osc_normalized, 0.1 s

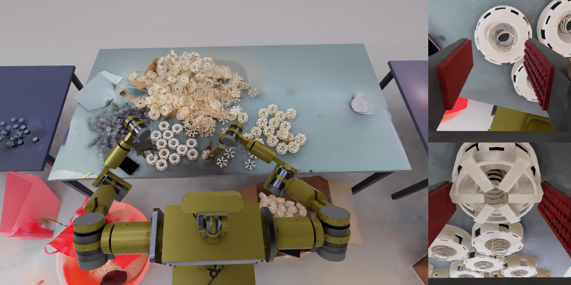R 499 19 32, 5 41 -91, -99 12 0, 62. L 483 341 80, 1 1 -100, 26 -96 -1, 41. Camera -118 4 1367, 46 -2 -89, -3 -100 0

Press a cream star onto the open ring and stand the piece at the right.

[-0.006, -0.008, 0.069, -0.002, 0.003, -0.001, 0.50, 0.000, 0.000, 0.000, 0.000, 0.000, 0.000, 0.00]
